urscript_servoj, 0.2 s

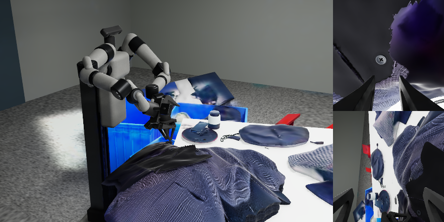R joints -52 74 -36 -62 114 63 -33, 506 -425 432, 68 61 -41, -4 -53 -85, 89. L joints -55 -16 -75 -78 -38 49 -78, 412 -240 243, 20 -7 -98, -79 57 -20, 30. Camera 923 -1648 927, -33 88 -34, 94 35 0
servoj([-0.9131, 1.2863, -0.6259, -1.0864, 1.9837, 1.0966, -0.5714]) # right
rq_move(3) # right
servoj([-0.9524, -0.2870, -1.3167, -1.3549, -0.6559, 0.8536, -1.3563]) # left
rq_move(170) # left

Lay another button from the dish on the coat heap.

servoj([-0.9800, -0.1588, -1.3147, -1.4853, -0.6383, 0.8690, -1.3617]) # left
rq_move(167) # left
